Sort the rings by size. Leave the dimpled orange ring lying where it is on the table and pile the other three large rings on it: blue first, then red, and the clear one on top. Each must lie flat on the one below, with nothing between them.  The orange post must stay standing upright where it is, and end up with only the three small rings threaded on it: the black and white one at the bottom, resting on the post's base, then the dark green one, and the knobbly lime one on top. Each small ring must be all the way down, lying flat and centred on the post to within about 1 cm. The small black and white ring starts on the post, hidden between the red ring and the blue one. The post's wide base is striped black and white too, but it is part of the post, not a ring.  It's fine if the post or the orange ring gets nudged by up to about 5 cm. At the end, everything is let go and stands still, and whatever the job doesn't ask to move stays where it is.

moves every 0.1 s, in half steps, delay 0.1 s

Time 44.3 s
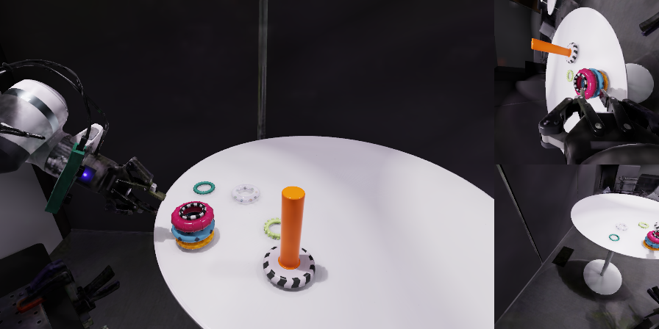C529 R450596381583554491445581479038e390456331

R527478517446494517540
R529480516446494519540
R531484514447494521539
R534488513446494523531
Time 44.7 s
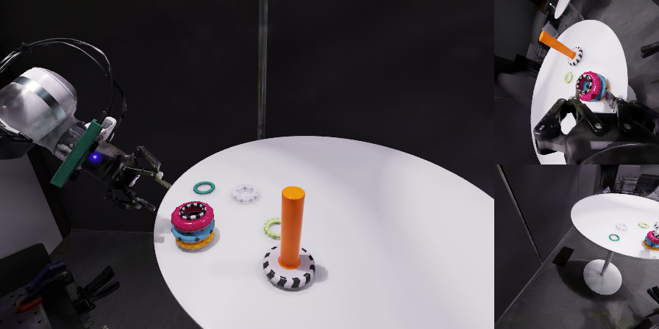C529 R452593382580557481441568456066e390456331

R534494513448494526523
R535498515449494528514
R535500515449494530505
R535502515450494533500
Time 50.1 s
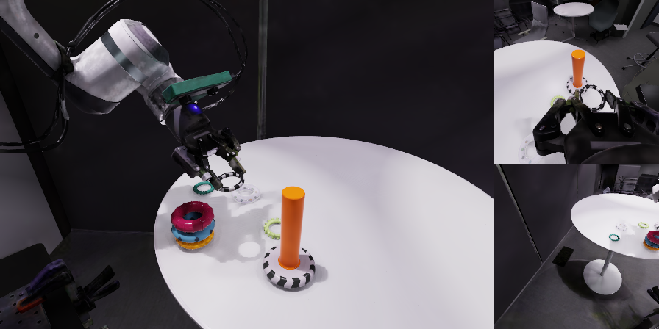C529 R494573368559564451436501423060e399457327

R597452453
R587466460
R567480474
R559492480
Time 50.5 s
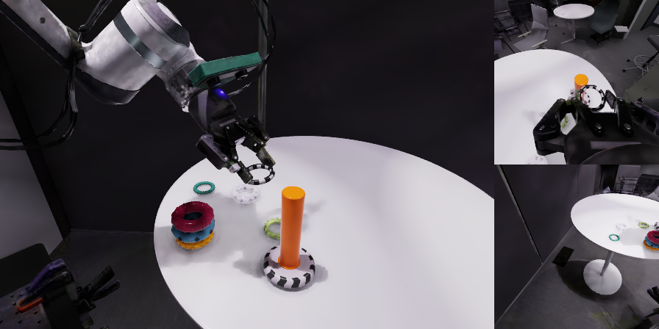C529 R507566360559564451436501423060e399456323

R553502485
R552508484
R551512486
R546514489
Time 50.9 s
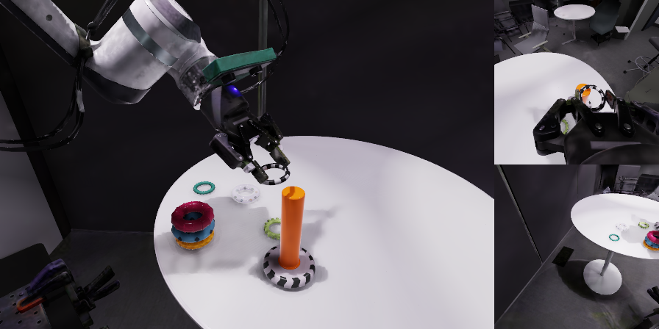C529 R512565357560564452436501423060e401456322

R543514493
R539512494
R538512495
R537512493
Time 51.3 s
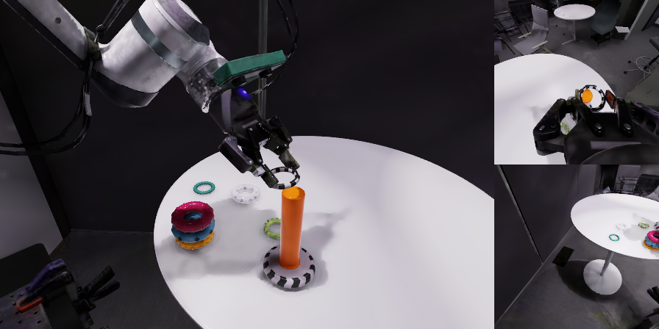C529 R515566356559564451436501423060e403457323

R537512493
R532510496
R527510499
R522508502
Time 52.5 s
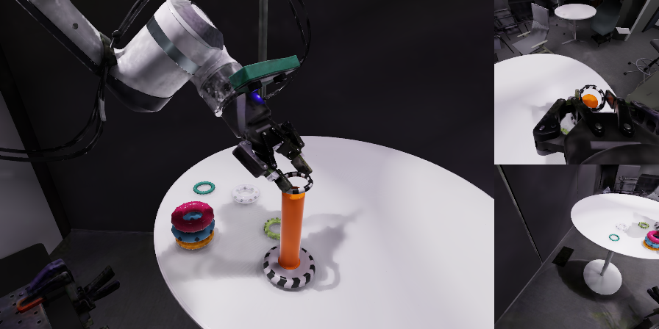C529 R520568355559564451437499423060e406458325

R496498499
R496498499
R496498499
R496498499
R496498499
R496498499
R496498499
R496498499
R496508501
R494520500
R494528500
R494536500
R496544501
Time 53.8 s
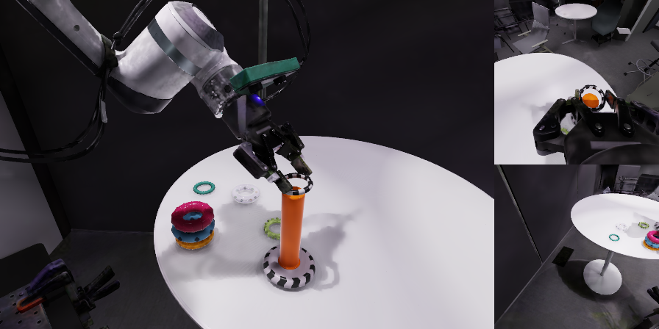C529 R520569355559564451437499422060e407459325

R498550501
R502570500
R506588501
R506576501
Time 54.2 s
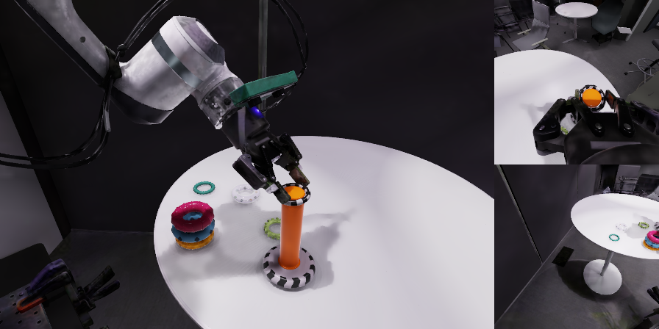C529 R519577356559564452438499422060e410460328

R506584500
R510586502
R514584503
R514592503
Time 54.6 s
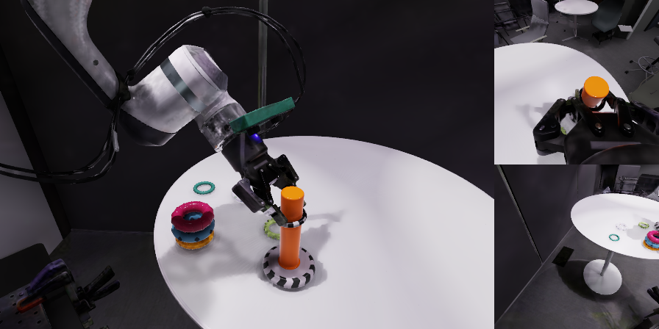C529 R519588355559565452438498422060e415464332

R512594503
R511590505
R511568505
R511558505503504497490
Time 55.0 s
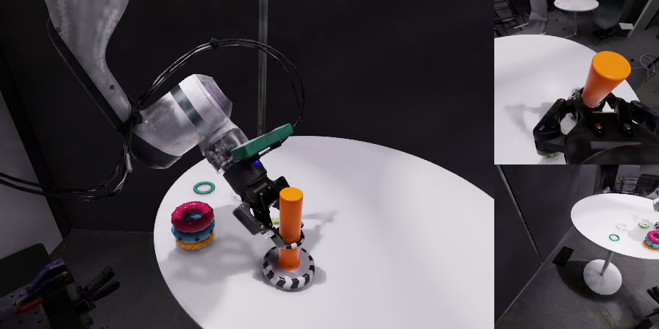C529 R518600355559565451438498422060e420469336

R511548505503502495490
R511544505503502495490
R510542502
R509538504
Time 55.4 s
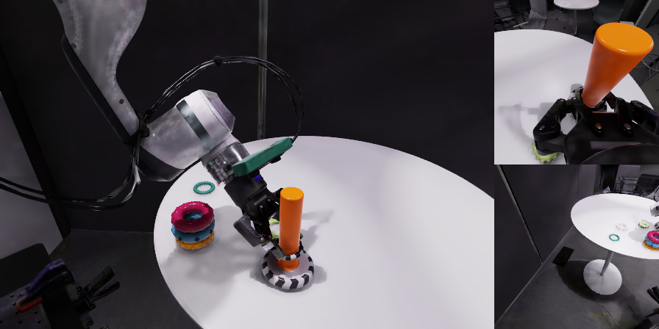C529 R519606355559565452438499422060e424472338

R509534504
R509530504
R509528504
R509528504
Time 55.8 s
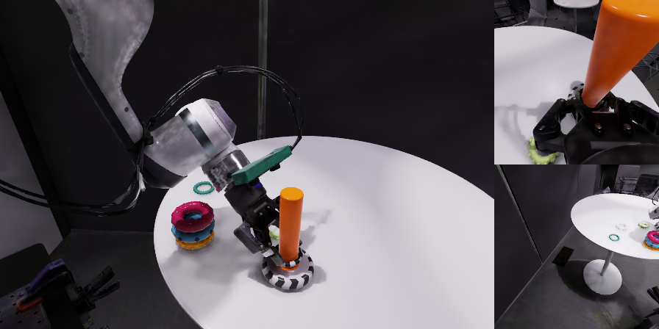C529 R519610355559565452438499422060e425474340

R507524504
R507518504
R509514504
R509510504
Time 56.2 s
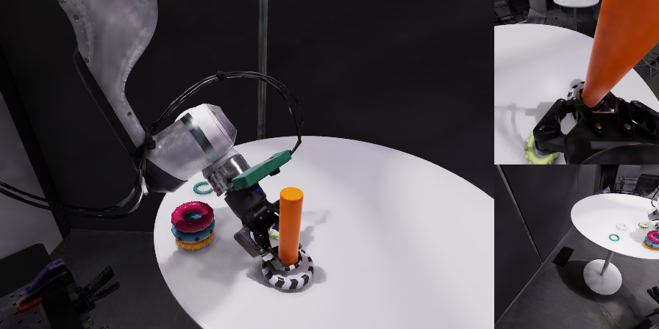C529 R518612355559565452437499422060e426475340

R509508504
R507508504
R503506503
R501504502
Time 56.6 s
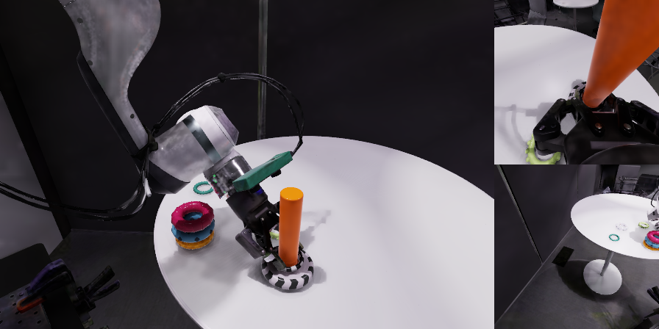C529 R519613355559564452437500423060e427476341

hold
hold
hold
hold
R498500500500500502521
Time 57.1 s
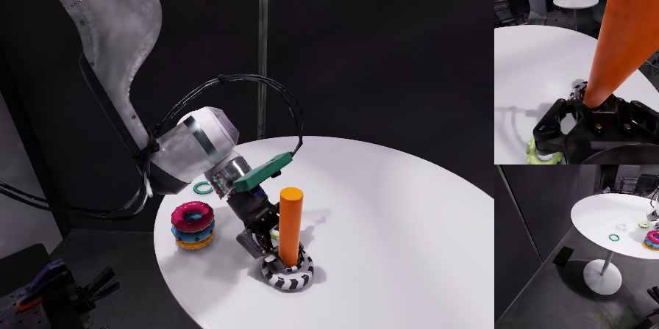C529 R520613355560564452437501423060e427477342

R498500500500500502521
R480482515500500502521
R461466531500500502514
R444450548500502502505
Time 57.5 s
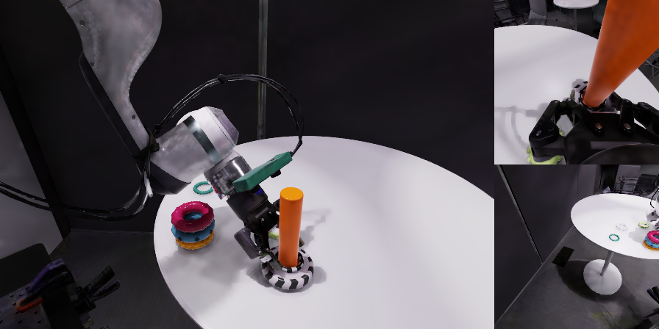C529 R519613357560564452437501422081e426476342

R430438556
R428434547
R430442548493502502500
R433452551493502502500
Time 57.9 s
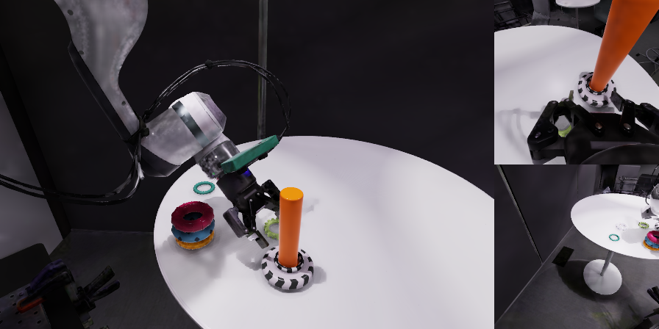C529 R512607369561565454438503422080e422474344

R436460556493502504500
R438470563493504504500
R443474570493504504500
R446478575493504502500
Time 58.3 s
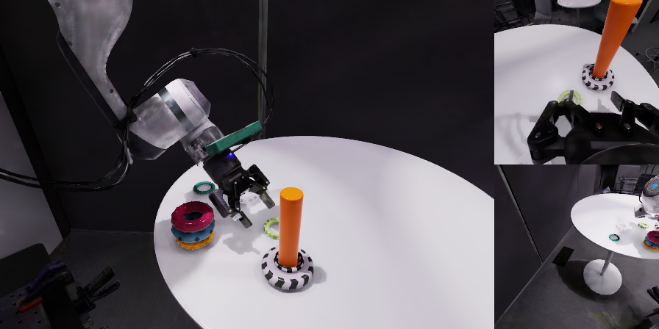C529 R504604380561565454438503422080e418473346

R462484550493504504500
R461494548493504504500
R460500552493504504500
R452502564493504504500
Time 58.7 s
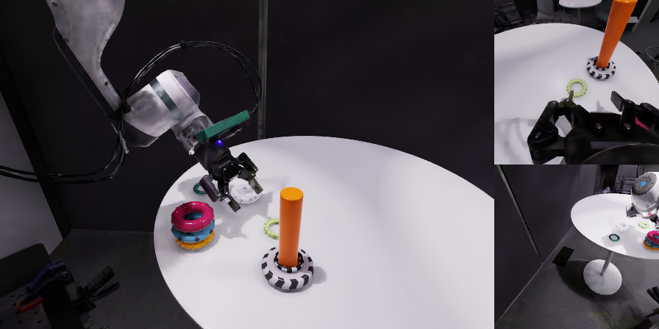C529 R499602390561565455438504422080e415474349

R444502572493504504500
R439504577493504504500
R439504577491504504500
R456502551493504504500
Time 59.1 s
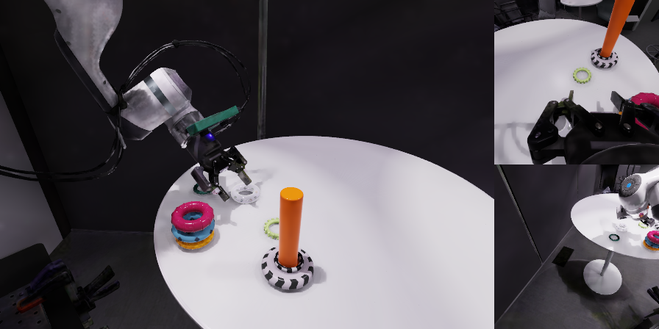C529 R491603402561565455438504421080e414477354

R455504548493506504500
R453506548493506504500
R442506557493506504500
R452504543493506504500
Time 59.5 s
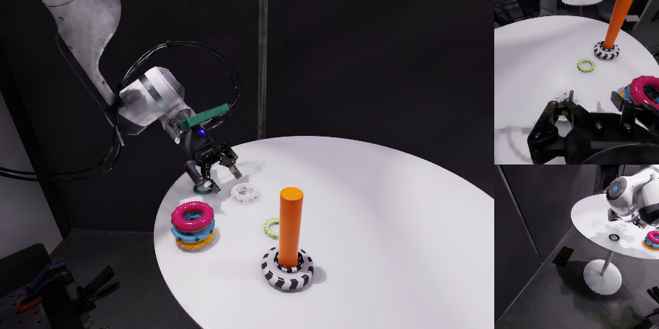C529 R485604411561565455439503421080e413480358

R447506546493506502500
R442508549493506502500
R434510557495508503500
R446506542495508503500
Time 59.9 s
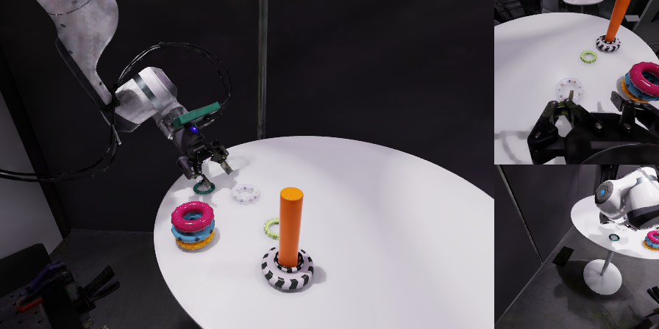C529 R478606419562565455439503421080e411484363

R444508539495508503500
R447510536493508502500
R448510534495508503500
R450510533495508503500
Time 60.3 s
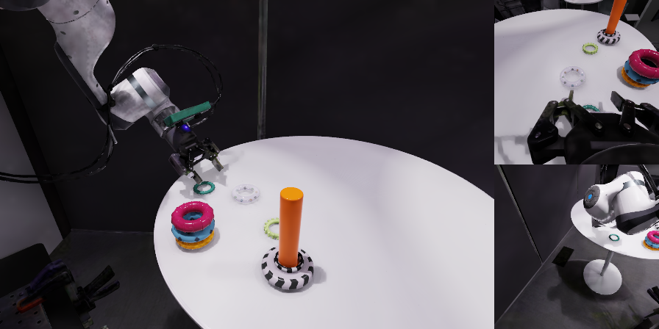C529 R472608427562565455439503421080e409488367

R457506524495508503500
R463506517495508503500
R468506512495508503500
R471506507495508505500
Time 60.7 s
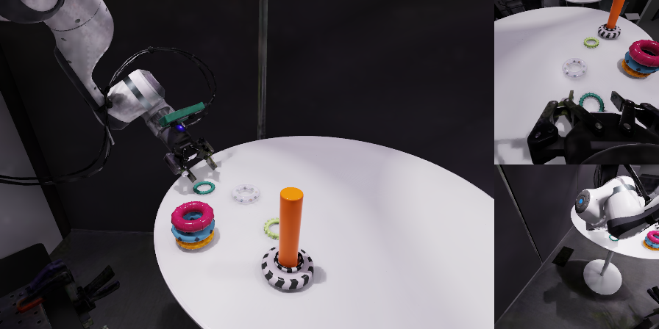C529 R467610431562564455439503421080e408491370

R474506506493508504500
R474506504493508504500
R472506503495508503500
R472506503495508503500
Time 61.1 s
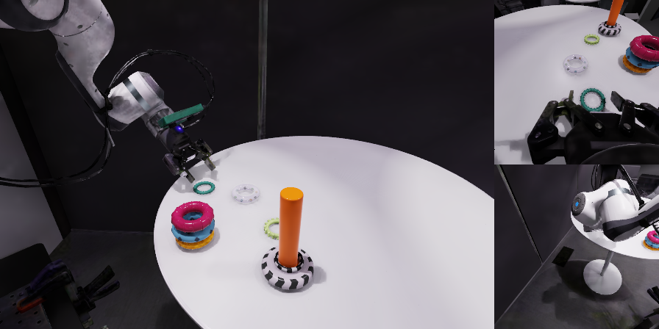C529 R466612433562564455439503421080e407494372

R475502500495508503500
R478496496495508505500
R481494493495508505500
R482492491495508505500
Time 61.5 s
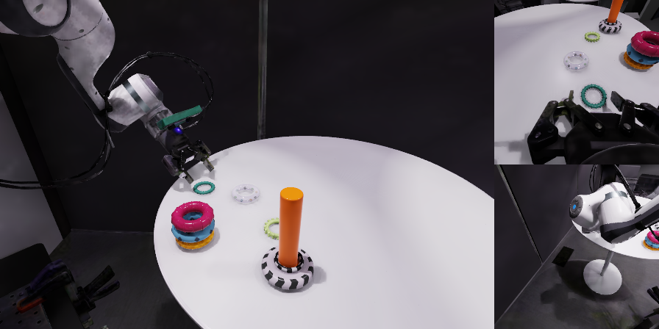C529 R465613435562564455439503421080e407495373

R482492489495506505500
R482492489493506504500
R486494492495504503500
R491496496
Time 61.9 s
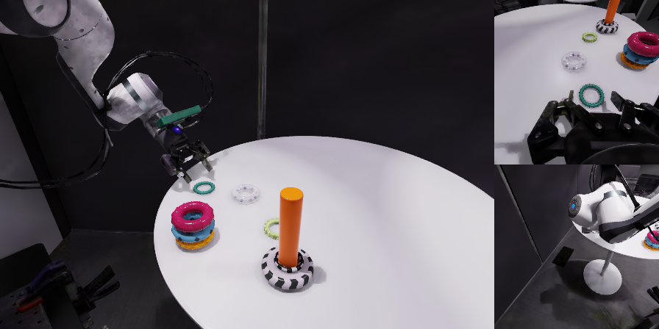C529 R463612434560564452437502423080e407495373

R497498497
hold
hold
hold
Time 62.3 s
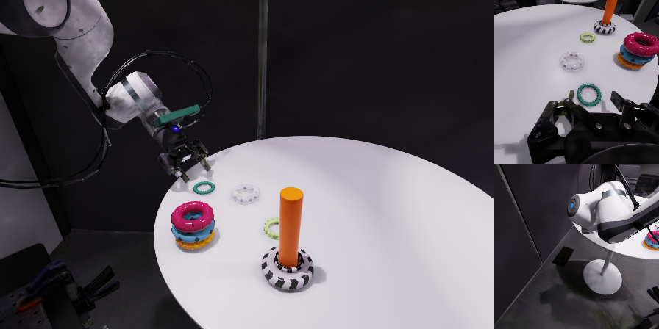C529 R463612433560564451437500423080e407495373

hold
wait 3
R507514496
R513524491
R515530489
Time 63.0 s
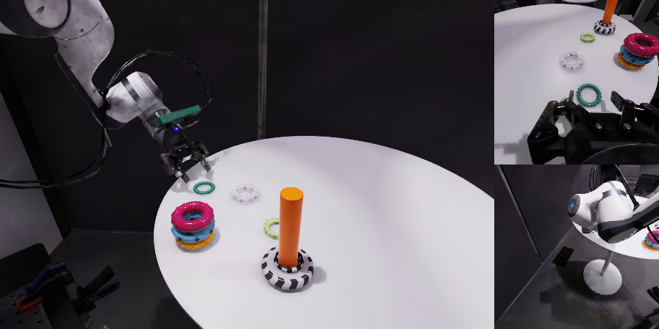C529 R463613433559564451436500423080e407496373

R517532492
R517528496
R516524502
R517522504
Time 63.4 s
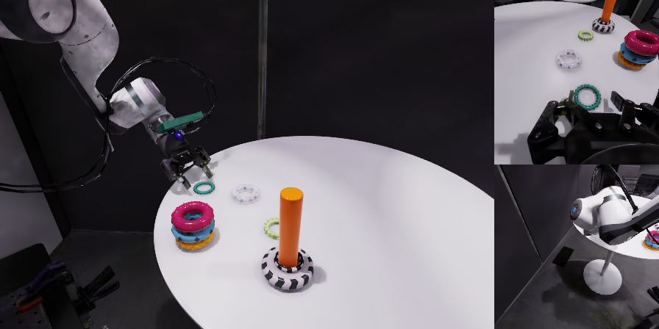C529 R464617430558564449435497424080e409497373

R517516506505496497500
R517516506505496497500
R519518507505496497500
R516516508505496495500
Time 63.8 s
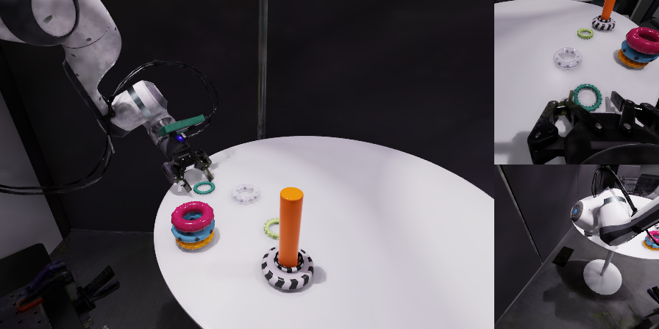C529 R464618429557564449435497424080e409498373

R516512510505496495500
R516508510505496495500
R515506512505496495500
R514506510505496495500
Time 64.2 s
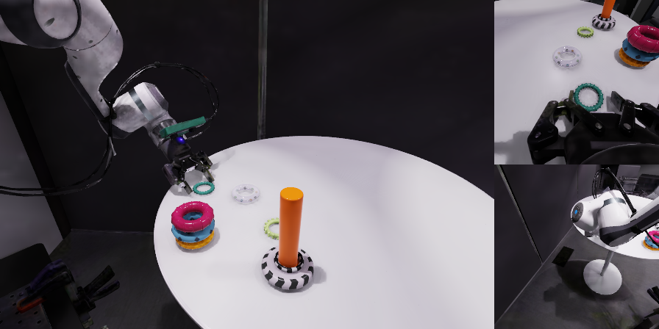C529 R465619429557564449435497424080e410499374

R514506510505494495500
R513504507505496495500
R507502504
hold
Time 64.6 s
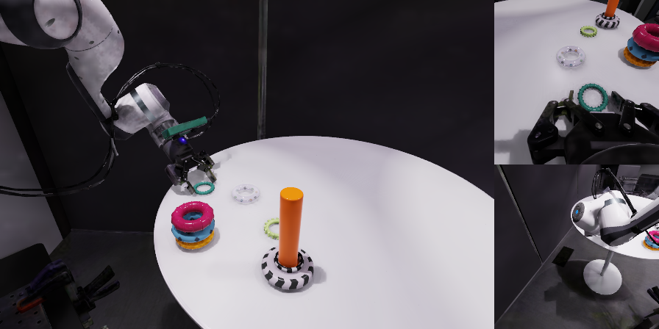C529 R467620431558565451436499423080e410499374

hold
R494498499
R495498497
R497498495
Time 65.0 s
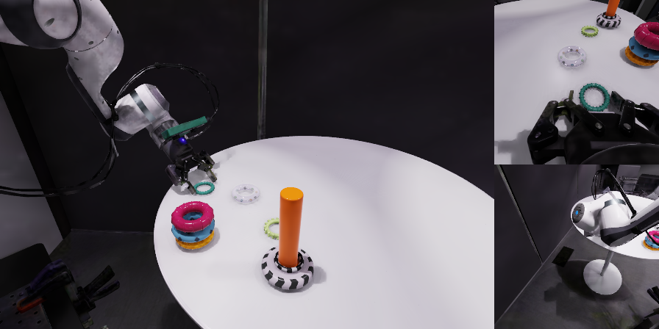C529 R466620431559565452436500423080e409499374

R500498494
R501498496
R501496496
R500496498
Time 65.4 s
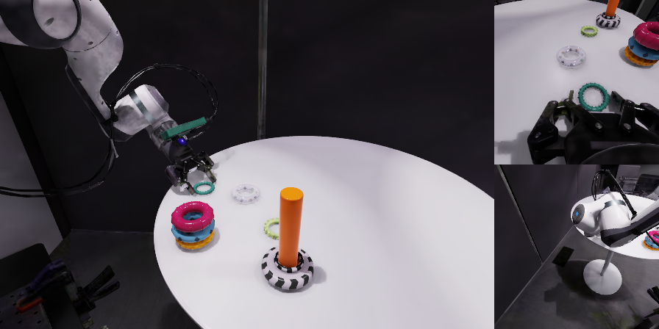C529 R466620431559564451436500423080e409499374

R500496498
R500496500
R500496498500500500460
R500496498500500500460
R500496498500500500460
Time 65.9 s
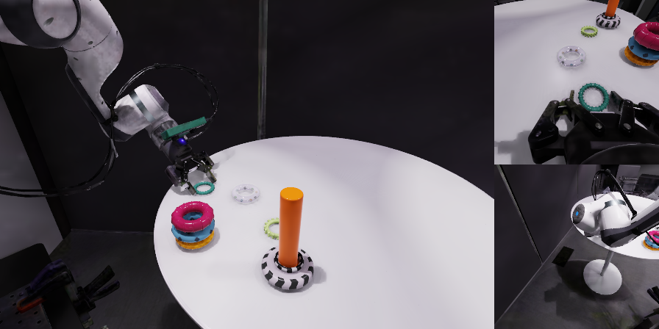C529 R467620431559564452436500423068e409499374

R499498498500500502460
R501484496500500502460
R503470495500500502460
R520446472500500502460
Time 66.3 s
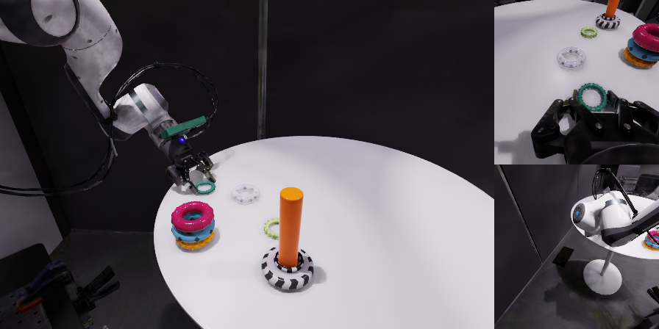C529 R467619430560564452436501423067e409497372

R534430449
R550414420
R562404402
R567400391
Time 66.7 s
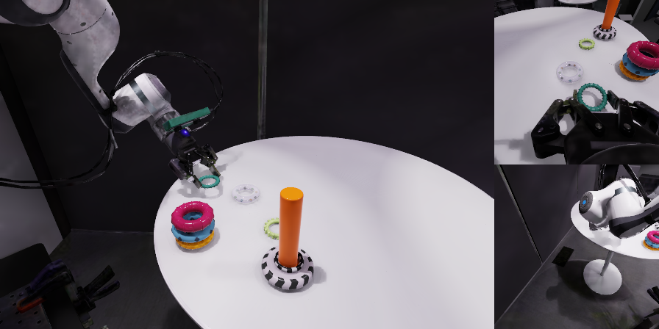C529 R474608422559564451435501424066e410488366

R566400387
R562402386497496503490
R561404386497494503490
R562406388499494504490
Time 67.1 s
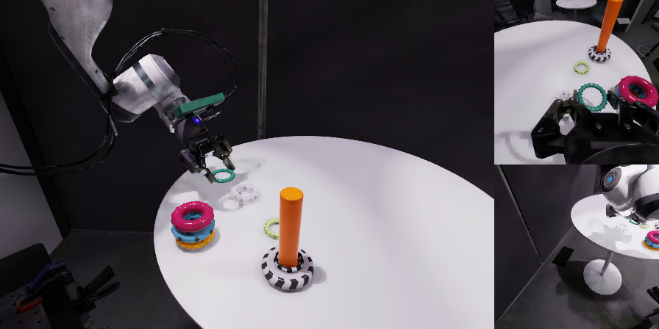C529 R486594405559564450435501424066e410475354

R561406390499494504490
R566408389
R565410391
R560422404
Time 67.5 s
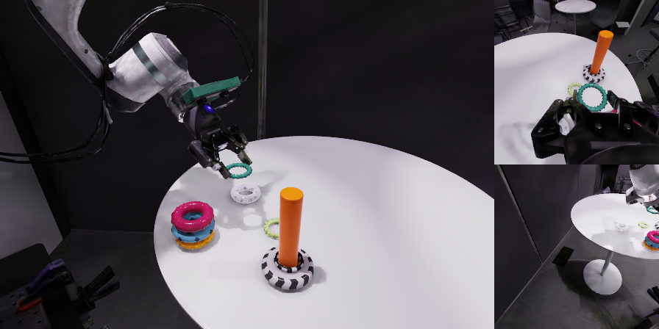C529 R496581388559564450435501424066e408465341

R553434416
R547442430
R533458453
R537464454
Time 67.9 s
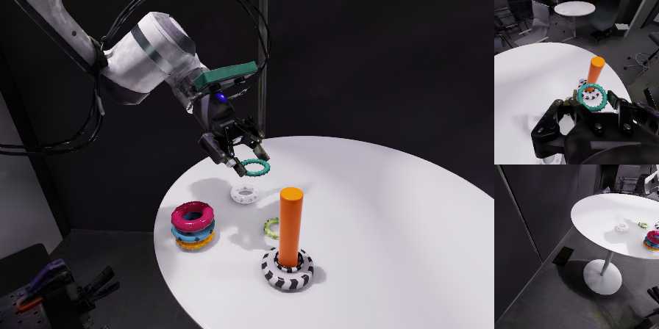C529 R504572375558564451435501424066e405460332

R542468449
R550468441
R546472450
R543480455
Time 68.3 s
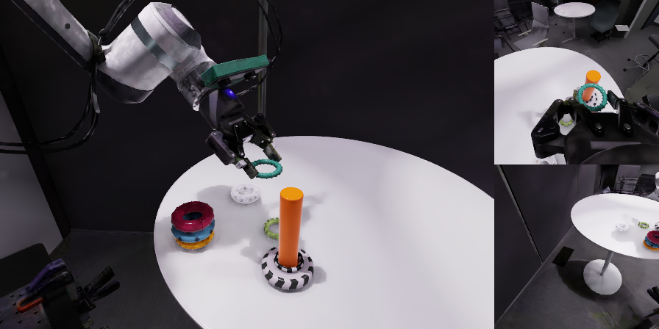C529 R509569366558565451435501424066e404458327

R536488464
R535496470
R531498475
R530496479
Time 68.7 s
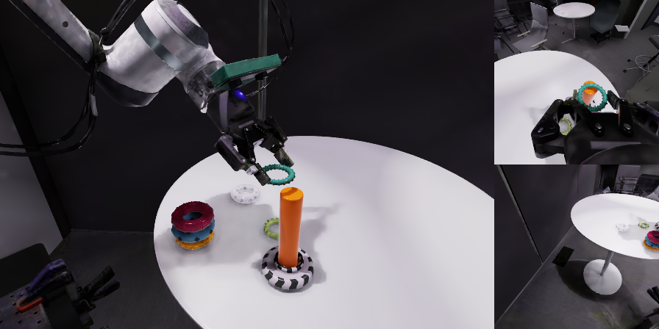C529 R513568360558565451435501424066e404457325

R527494484
R526494488
R525494490
R525494490
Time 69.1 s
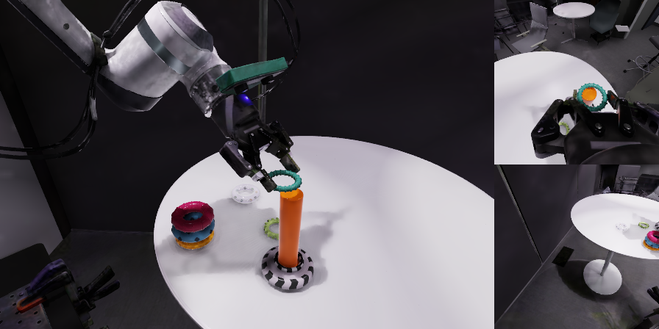C529 R515569357558565451435501424066e404457324

R525494490
R522492493
R519492499
R518492503
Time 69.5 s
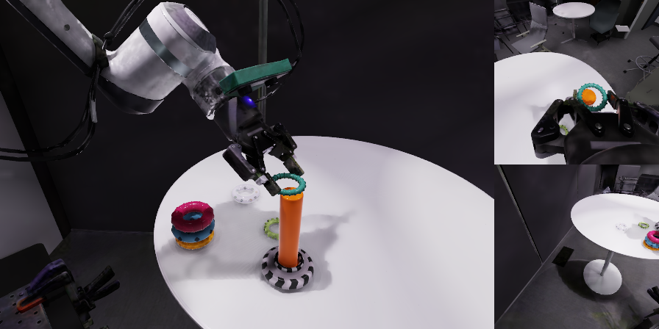C529 R516569355558565451435501424066e405457324

R515492504
R515492506
R515492506
R513492505
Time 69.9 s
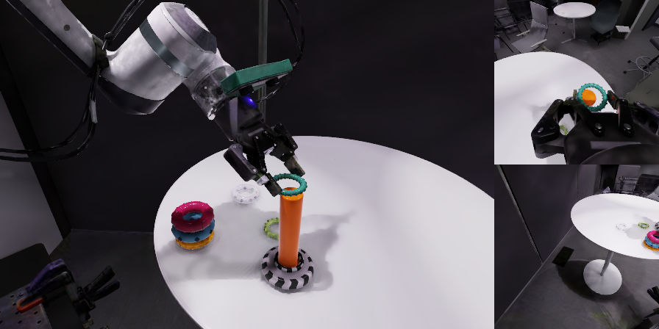C529 R517569355559565451436500423066e405457324

R513494505
R509496504
R505500503
R501504502
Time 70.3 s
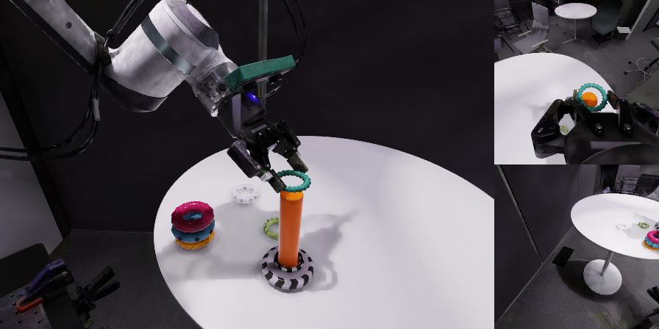C529 R518568355559565452437500422066e405457324

R500506502
R500506502
R500506502
R500504502
hold
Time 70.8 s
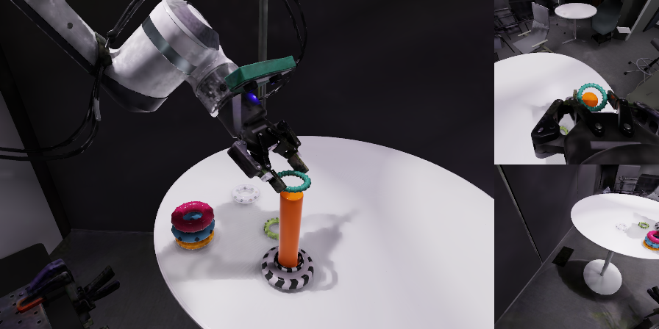C529 R518568355559565452437499422066e405458324

hold
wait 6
R500510498
R501520496
R501528496
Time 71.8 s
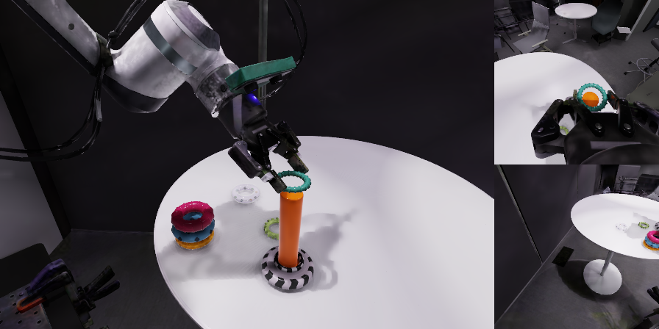C529 R518569355559565452437499422066e406458325

R503532497
R504538499
R506542501
R508562502
